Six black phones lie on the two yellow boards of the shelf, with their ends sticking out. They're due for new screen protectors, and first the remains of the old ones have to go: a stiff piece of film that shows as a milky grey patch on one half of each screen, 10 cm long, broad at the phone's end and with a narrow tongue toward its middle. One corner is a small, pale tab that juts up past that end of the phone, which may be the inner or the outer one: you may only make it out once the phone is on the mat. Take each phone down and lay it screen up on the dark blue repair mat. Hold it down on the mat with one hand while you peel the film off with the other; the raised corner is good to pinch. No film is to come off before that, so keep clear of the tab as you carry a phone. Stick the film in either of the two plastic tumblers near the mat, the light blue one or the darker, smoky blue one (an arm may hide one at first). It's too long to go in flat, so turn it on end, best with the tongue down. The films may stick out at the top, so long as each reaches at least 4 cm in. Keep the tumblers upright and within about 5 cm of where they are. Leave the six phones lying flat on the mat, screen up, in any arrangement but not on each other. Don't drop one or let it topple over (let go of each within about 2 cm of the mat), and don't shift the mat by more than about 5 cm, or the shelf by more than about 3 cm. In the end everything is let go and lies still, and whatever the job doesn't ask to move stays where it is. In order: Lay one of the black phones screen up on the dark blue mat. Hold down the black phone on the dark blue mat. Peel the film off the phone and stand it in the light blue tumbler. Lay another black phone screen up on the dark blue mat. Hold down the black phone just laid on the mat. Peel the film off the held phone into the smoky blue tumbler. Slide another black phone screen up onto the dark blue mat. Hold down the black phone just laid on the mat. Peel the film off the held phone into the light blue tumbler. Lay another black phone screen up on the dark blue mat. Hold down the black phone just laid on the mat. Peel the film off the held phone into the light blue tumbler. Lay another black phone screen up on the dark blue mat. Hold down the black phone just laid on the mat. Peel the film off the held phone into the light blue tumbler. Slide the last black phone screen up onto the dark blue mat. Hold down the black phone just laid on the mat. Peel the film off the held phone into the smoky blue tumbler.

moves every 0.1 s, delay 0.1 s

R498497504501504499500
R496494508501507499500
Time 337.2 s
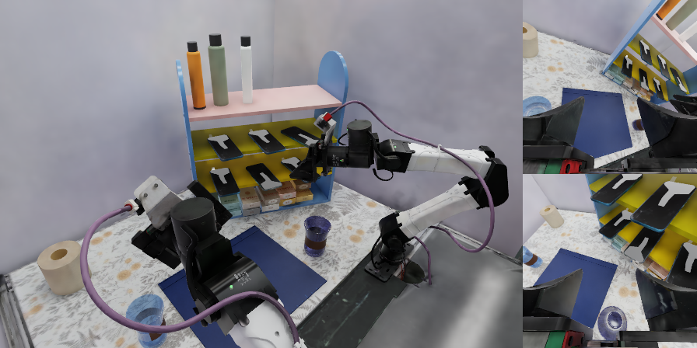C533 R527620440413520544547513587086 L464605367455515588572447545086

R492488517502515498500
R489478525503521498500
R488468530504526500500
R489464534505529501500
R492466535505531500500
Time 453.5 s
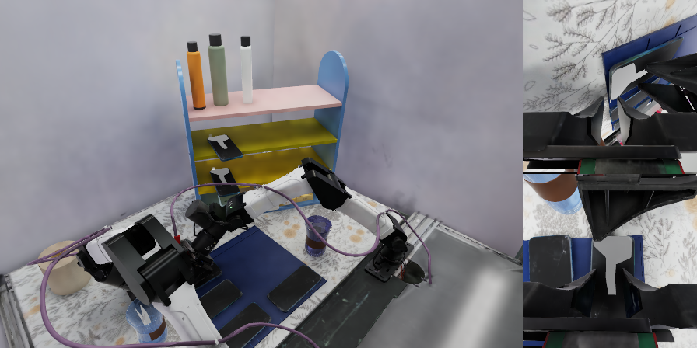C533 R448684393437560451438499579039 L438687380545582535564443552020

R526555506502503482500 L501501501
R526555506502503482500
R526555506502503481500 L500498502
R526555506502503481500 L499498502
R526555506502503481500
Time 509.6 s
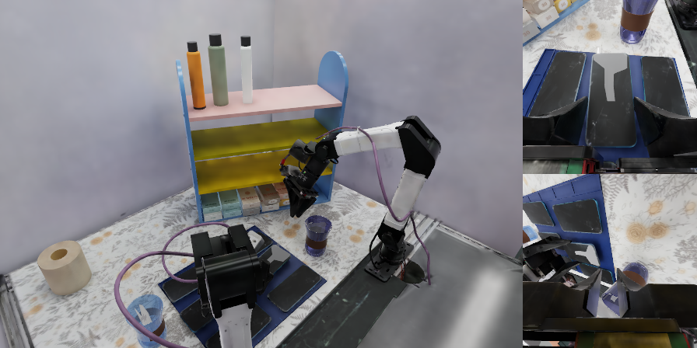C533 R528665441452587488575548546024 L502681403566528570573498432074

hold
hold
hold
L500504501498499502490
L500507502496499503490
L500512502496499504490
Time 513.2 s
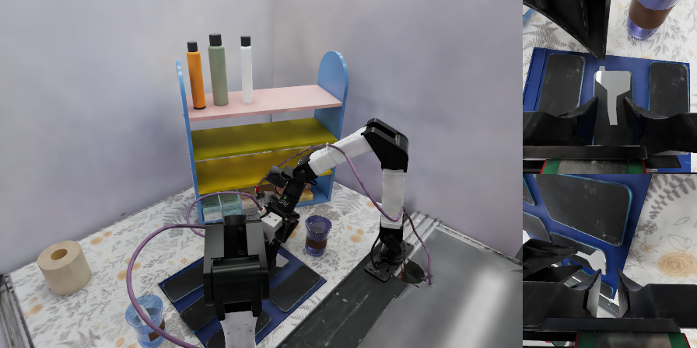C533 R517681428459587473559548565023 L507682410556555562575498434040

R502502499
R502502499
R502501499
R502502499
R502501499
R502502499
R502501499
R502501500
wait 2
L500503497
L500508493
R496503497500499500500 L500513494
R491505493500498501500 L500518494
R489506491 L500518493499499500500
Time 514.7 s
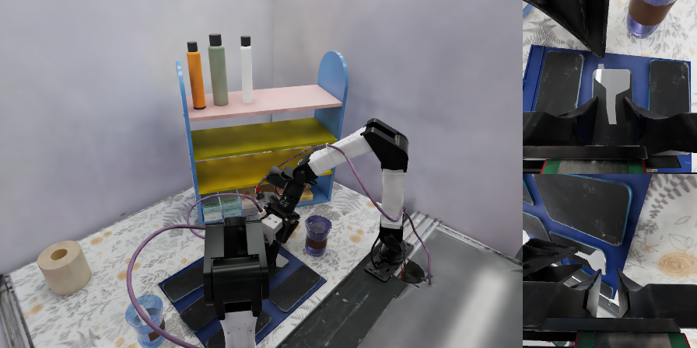C533 R517681427459587473560548564023 L507683410556556562575498434040

R487505492 L499517492497499501500
R488503496 L498523484492498501500
R489502499 L497529479488497502500
R491502500 L496533475486497502500
R493502501501500501494 L496537472484497502500
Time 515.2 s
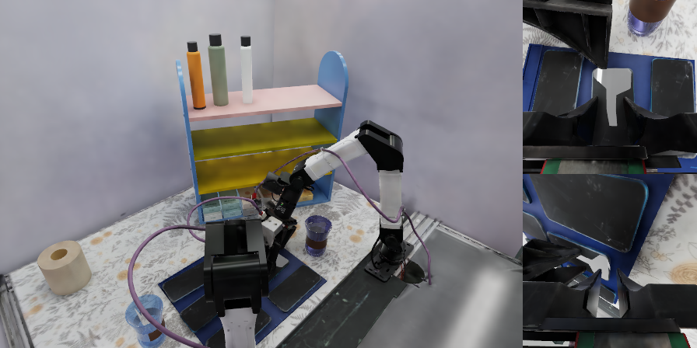C533 R514684424460587471558548565023 L507684410556555562575499434040

R494502501501500501494 L495540469483496502500
R495502501 L495542467482496503500
R494500501 L495544465480496503500
R494499501 L495546462479496503500
R495500501 L494548461478496503500
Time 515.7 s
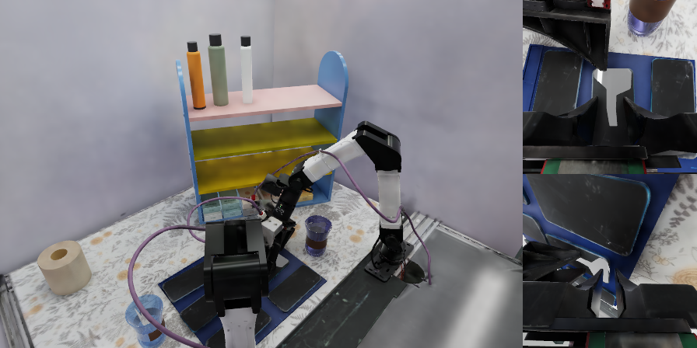C533 R514685423460587471558548565018 L507684410556554563575499434040

R495500501 L494550460477495503500
R495501501 L494551458477495503500
R496501501 L494551458477495503500
R497500502 L494551459477495504500
R497500502 L494550458477495504500
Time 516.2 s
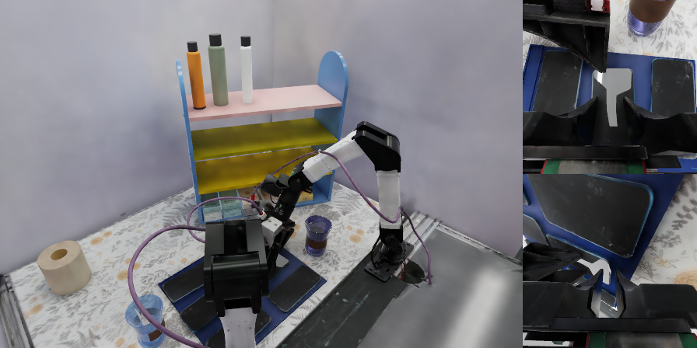C533 R513686423460587471558548565018 L507684410556554563575499434040

R497499502 L494550458476495504500
R497500502 L494551458476495504500
R498500502 L494550458476495504500
R498500502 L494551458476495504500
L494550458476495504500
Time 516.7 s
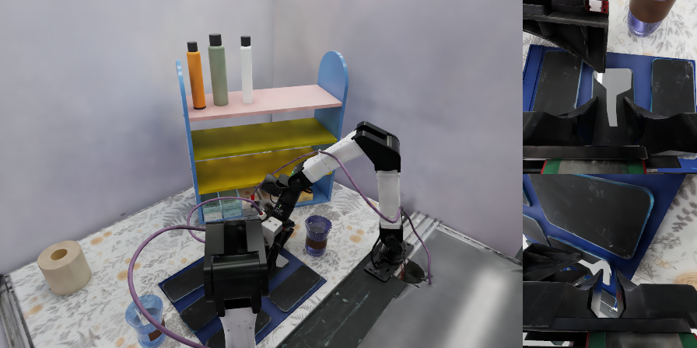C533 R513686423459587471558549565018 L507684410556554563575499434040

L494550458476495504500
L494550458476495504500
L494551458476495504500
L494551458476495504500
R499498500500500501491 L494550458476495504500
R499499500500500501491 L494550458476495504500
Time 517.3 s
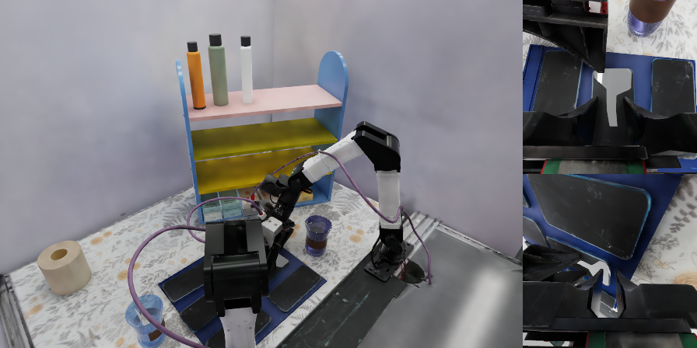C533 R513686424460587472558548566017 L507684410556554563575499434040

R499499500500500500493 L494550458476495504500
L494551458476495504500
L494550458476495504500
L494550458476495504500
L494550458476495504500
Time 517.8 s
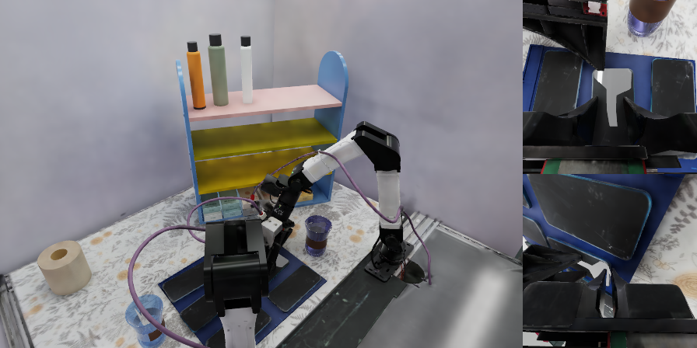C533 R513686424459587472558548566007 L507684410556554563575499434040

L494550458476495504500
R500499500500500500492 L494551458476495504500
R500499500500500500493 L494551458476495504500
L494551458476495504500
L494550458476495504500
L494550459477495504500
R499496499 L494550458476495504500
R499493499 L494550459476495504500
R498488498 L494550458476495504500
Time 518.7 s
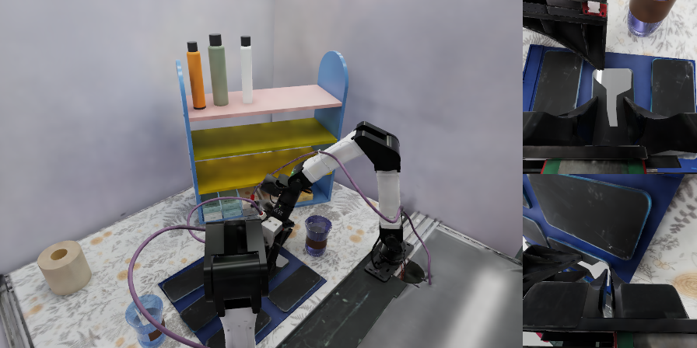C533 R513686424460587472558548565003 L507684410556554563575499434040

R498484497 L494550459477495504500
R497480496 L494550458476495504500
R497476496 L494550458476495504500
R498472497 L494551458476495504500
R500469499 L494551458476495504500
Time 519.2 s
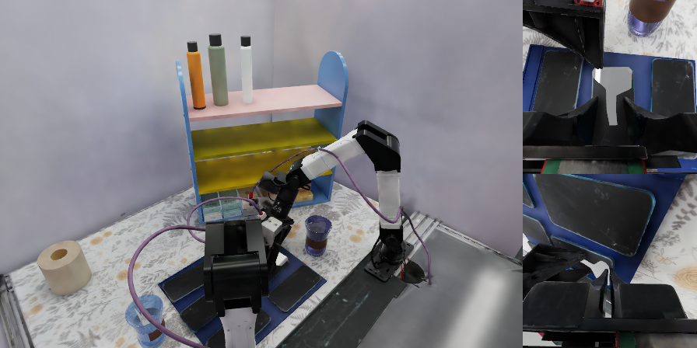C533 R512682424461588472559547566002 L507684410556554563575499434040

R504469502 L494550458476495503500
R508470506 L494550458476495504500
R511474509 L494551458476495504500
R513477511 L494551458476495504500
R511481511 L494550458476495504500
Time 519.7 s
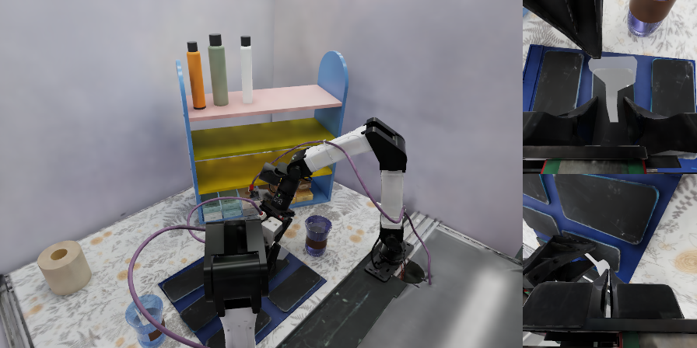C533 R513675424461588473560547565001 L507684410556554563575499434040

R509483508499498503499 L494550458476495504500
R505485504499498504499 L494551458476495504500
R503486501499498504499 L494551458476495504500
R501487500499498505499 L494550458476495504500
R500487500499498505499 L494550458476495504500
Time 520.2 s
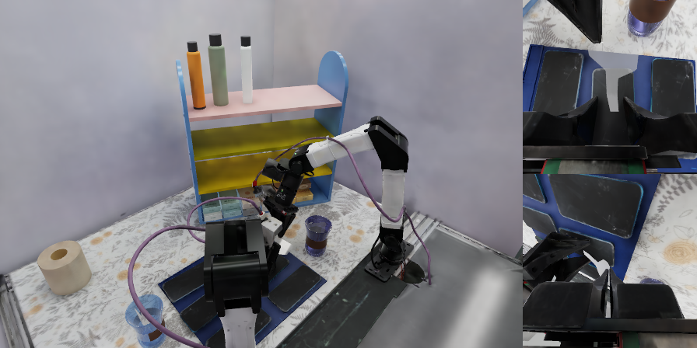C533 R516674427463589473561546565001 L507684410556554563575499434040

R500487500499498505499 L494550458476495504500
R500488501500498505499 L494551458476495504500
R500489501500498504499 L494551458476495504500
R500493501500499503499 L494550458476495504500
R500498500 L494550458476495504500
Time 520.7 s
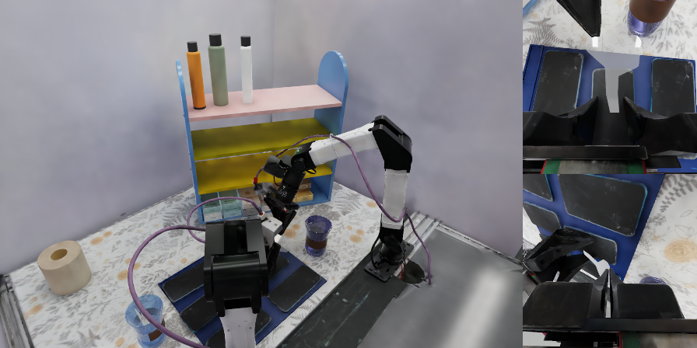C533 R516671427460587472558548565001 L507684410556554563575499434040

L494550459477495504500
L494551458476495504500
L494551458476495504500
L494550458476495504500
L494551458476495504500
L494550458476495504500
L494550458477495504500
L494550458476495504500
L494551458476495504500
L494550458476495504500
L494550459477495504500
L494551458476495504500
L495539469482497502500
L497528479488498501500
L498526480489498501500
R504497504501499500499 L499514487493499500500
R507493508502498501499 L500501494497500500500
R507493509502498501499 L500499495498500500500
R510479512506495504499 L495488489
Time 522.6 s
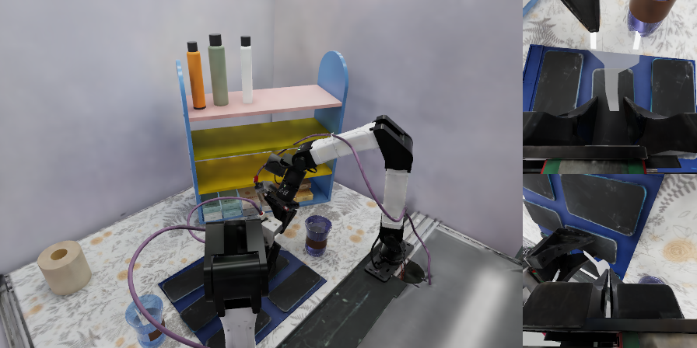C533 R517670429459587472558548566001 L507684410556554563575499434040

R511464513509492507499 L489476483
R502445506514488511499 L483461472
R493434500518486513499 L479450466
R487439490519486511499 L483455461
R486451483518487507499 L490467456498503499500
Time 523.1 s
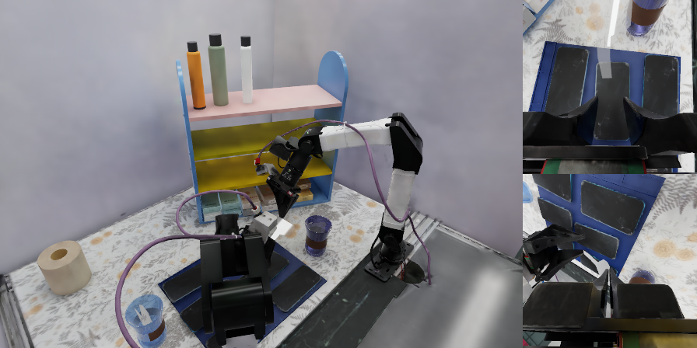C533 R514652431450584479543545578001 L501670403553554565577502436040

R487462482516489503499 L496479452496503498500
R494477490512494500499 L500492462495503498500
R492477492513494501499 L500493461495503497500
R491479491515493500499 L500494458495503497500
R490478490515493501499 L498495459495503497500
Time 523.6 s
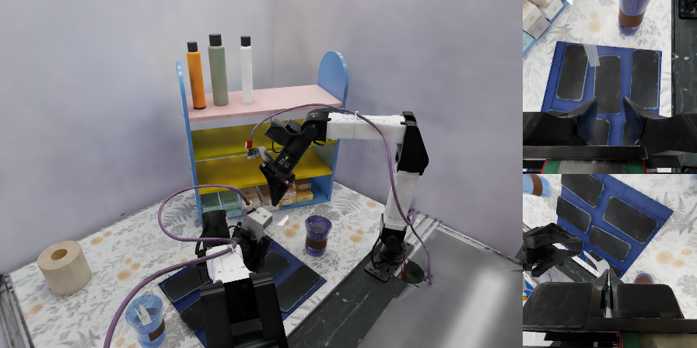C533 R509639425446583486531535588001 L498662392554554565576502435040

R489475486518491502499 L499492459496503497500
R492476488521491502499 L502493459496503497500
R495477489524490501499 L503496464495503497500
R497478490526489501499 L504495470497503497500
R503483494527490500499 L505498480497504497500
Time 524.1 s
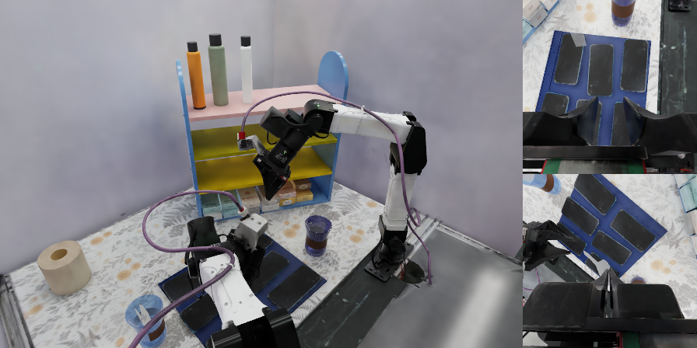C533 R505627416442581494515517597001 L496657380553555564577501436040

R506486498528490499499 L505499487498503497500
R510490500529490498499 L505498492499503497500
R512489501529490498499 L504497495500502497500
R515491503530490497499 L503496496500502497500
R517489504530490497499 L503496497
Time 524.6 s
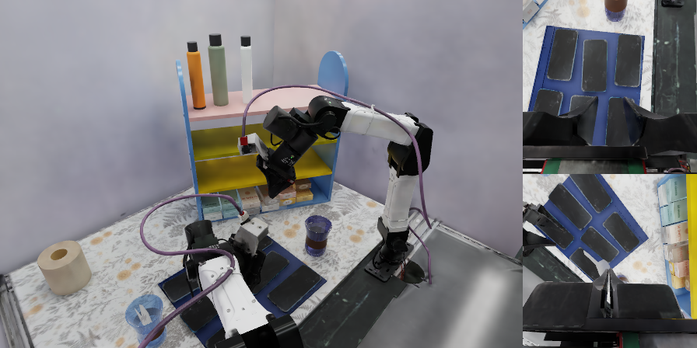C533 R508623412443581508498489599001 L496658378555556562576499434040

R521488507530491497499 L503496498
R525487509529491497499 L503498499
R531488513529491497499
R537490516529491496499
R545498521529491493499
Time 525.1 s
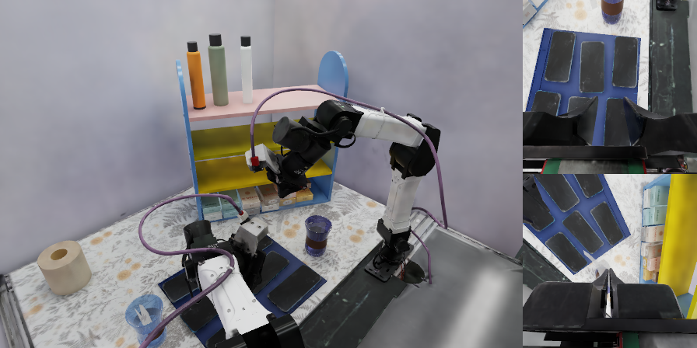C533 R516621410444580523482461590001 L497657377557555561574497433040

R547504523528492492499
R536504521523495493499
R533505521521496493499
R529505519519496494499
R530509518518496493499
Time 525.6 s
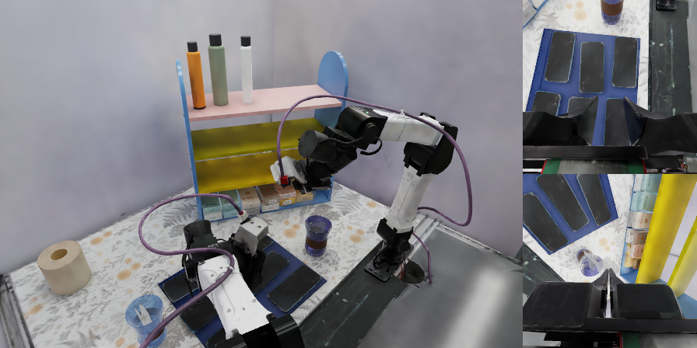C533 R529623415448578535469445578001 L497657377557555561574497433040

R525505516515497494499
R519502515514497496499
R516504514513498496499
R515507512513498495499
R514505511512498496499
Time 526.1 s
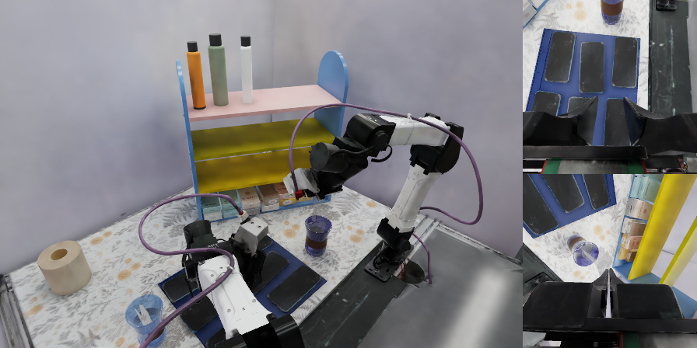C533 R536626417451577539463440571001 L497657377557555561574497433040

R512503511511498497499
R510501510510499498499
R508502509510499498499
R506504508510499498499
R505507509510499498499
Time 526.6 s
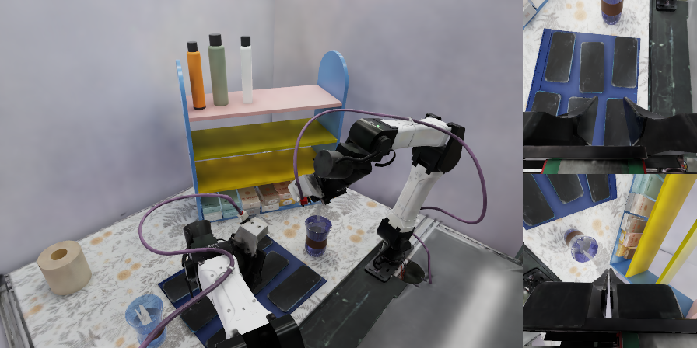C533 R539628418452577542458438566001 L497657377557555561574497433040

R504504508509499499499
R502500508507500500499
R500496506506500502499
R500496506506500502499
R500496506506500502499
R500496506506500502499
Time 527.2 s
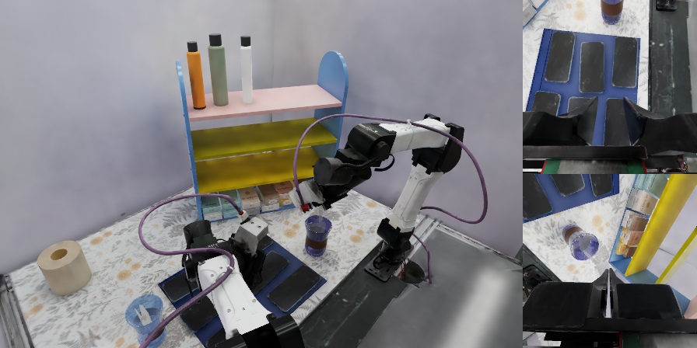C533 R540630419454577544456437564001 L497657377557555561574497433040

R500497505505500502499
R500498504504501501499
R500499502
hold
hold
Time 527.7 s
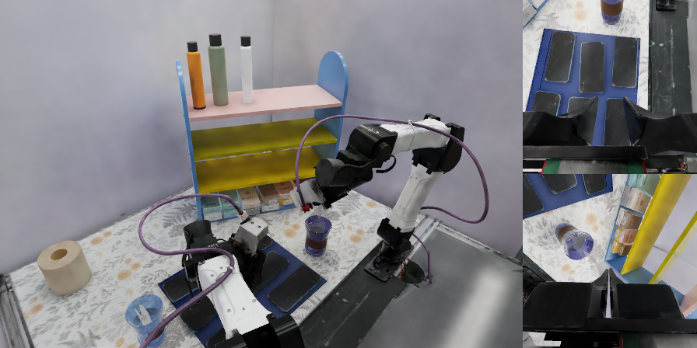C533 R540629420452574548457433561001 L497657377557555561574497433040

hold
R500502499
R500502499
R500502499
R500502499
R500502499
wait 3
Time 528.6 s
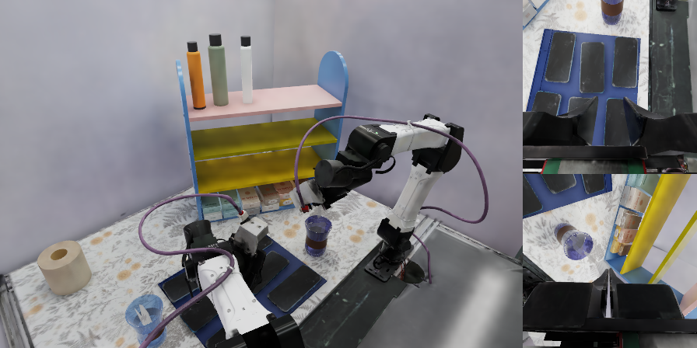C533 R540629420453574549457433560001 L497657377557555561574497433040

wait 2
R502507500
R503513499
R503526499
R501534498
R498537499497500504499
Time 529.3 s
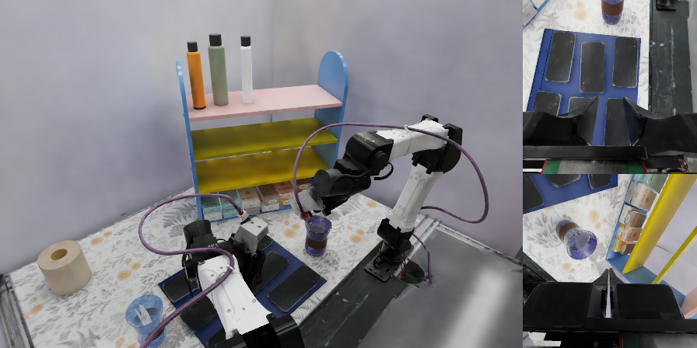C533 R541635420456575550454434559001 L497657377557555561575498433040

R495536498496500506499
R492532496496500507499
R491531496496500507499
R491523496496500507499
R492517496496500507499
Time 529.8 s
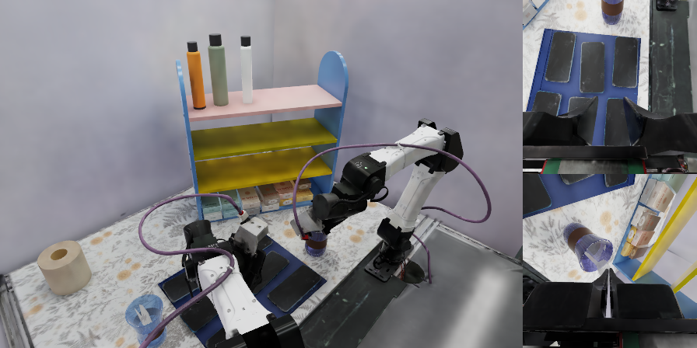C533 R543651421457575551453434559001 L497657377557555561575498433040

R492507496496500507525
R493502496496500506525
R497493495497500505522
R501486493497500504500
R507472489498499504500
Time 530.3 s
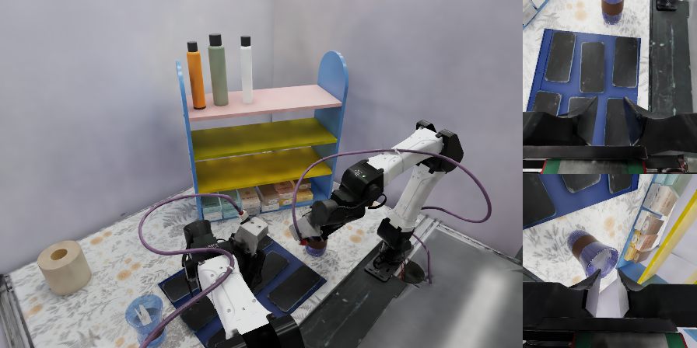C533 R542654420455575549455434560025 L497657377557555561575498433040

R511458487498500504500
R513445486498501504515
R517441489499502503515
R519447495501503501523
R519456499503503499514
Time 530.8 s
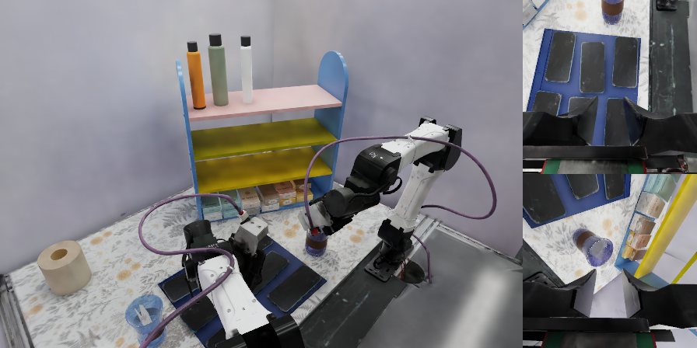C533 R545637412450575544457434562044 L497657377557555561575498433040

R515469503504503498515
R512476504503502499507
R508484505
R505488505
R502491504
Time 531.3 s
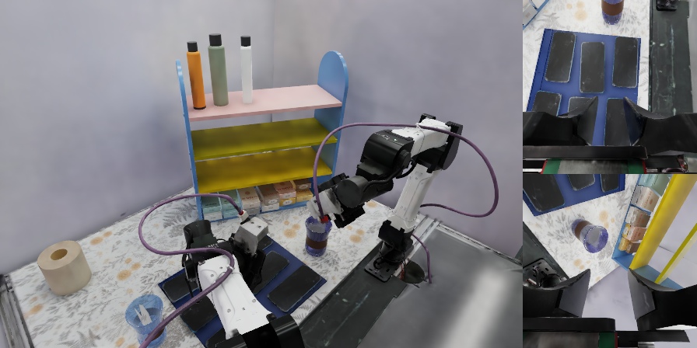C533 R548630411452575546456434561059 L497657377557555561575498433040

R500492503
R499492503
R498492502
R498493502
R499495502
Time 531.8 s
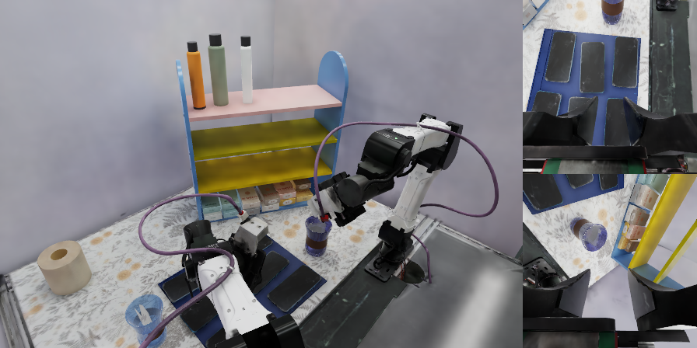C533 R548629411452574547457434561059 L497657377557555561575498433040

R500497501
hold
hold
hold
hold
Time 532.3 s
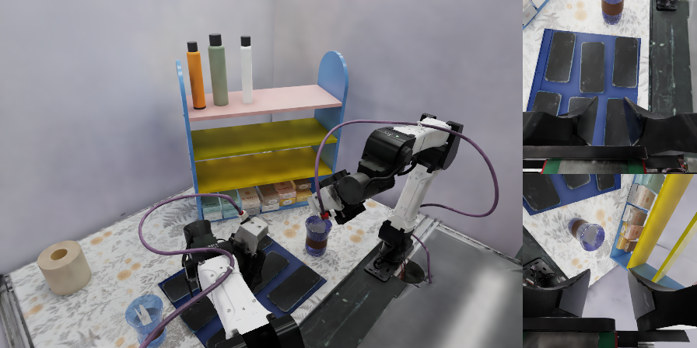C533 R548628412452574547457433561059 L497657377557555561575498433040

hold
hold
hold
hold
hold
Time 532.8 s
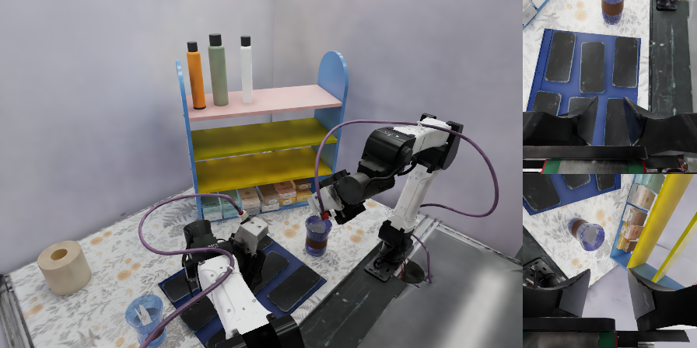C533 R548628412452574547457433561059 L497657377557555561575498433040

hold
hold
hold
hold
hold
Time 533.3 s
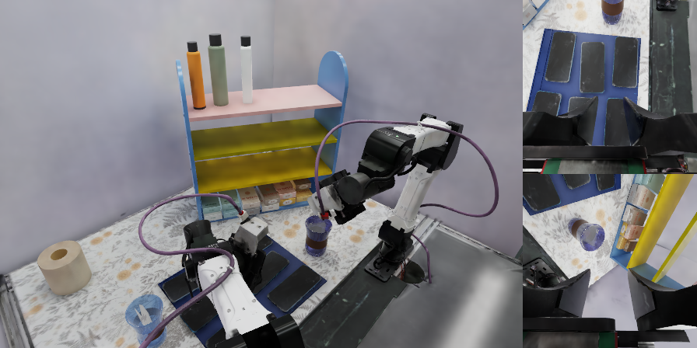C533 R548628412452574547458433561059 L497657377557555561575498433040

done
